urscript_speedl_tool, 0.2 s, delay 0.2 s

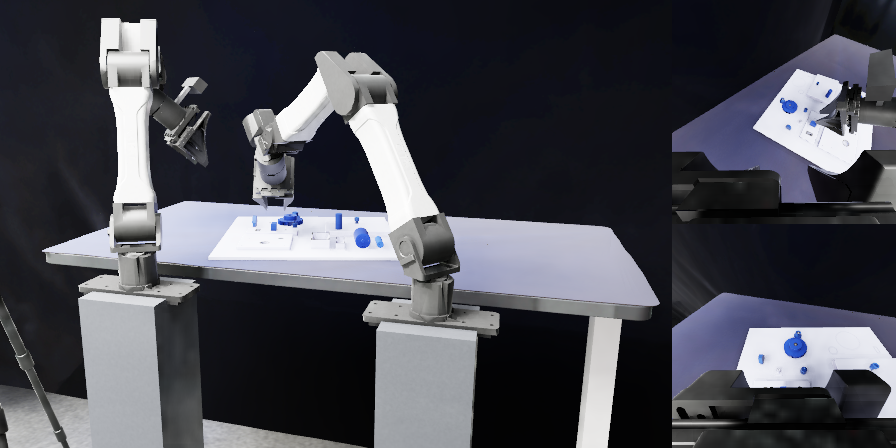R -137 271 1365, -2 52 85, 100 1 2, 38. L -317 172 1401, 67 65 36, 49 -2 -87, 73. Camera 343, 0 22 98, 100 0 0

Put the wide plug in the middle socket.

speedl(in_tool([0.004, 0.150, 0.022, 0.06, -0.22, -0.10]), a=5) # right
rq_move(144) # right
speedl(in_tool([0.000, 0.000, 0.000, 0.00, 0.00, 0.00]), a=5) # left
rq_move(0) # left
